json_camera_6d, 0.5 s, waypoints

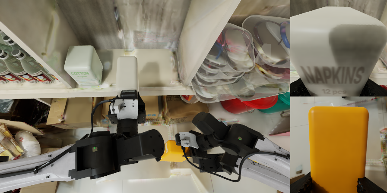R 166 234 563, -53 55 65, -1 -77 64, 42. L -52 -7 417, -3 -83 55, 100 -2 3, 53. Camera 1038, 1 -40 -92
{"right": {"position": [0.166, 0.234, 0.563], "rotation": [-0.849, -0.334, -0.409, -0.007, -0.767, 0.641], "gripper": 0.042}, "left": {"position": [-0.052, -0.007, 0.417], "rotation": [0.017, -0.553, -0.833, 0.999, -0.020, 0.033], "gripper": 0.053}}

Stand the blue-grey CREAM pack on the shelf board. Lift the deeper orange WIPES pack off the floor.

{"right": {"position": [0.166, 0.233, 0.563], "rotation": [-0.848, -0.334, -0.412, -0.007, -0.770, 0.638], "gripper": 0.000}, "left": {"position": [-0.060, -0.114, 0.478], "rotation": [0.012, -0.533, -0.846, 1.000, 0.002, 0.013], "gripper": 0.012}}
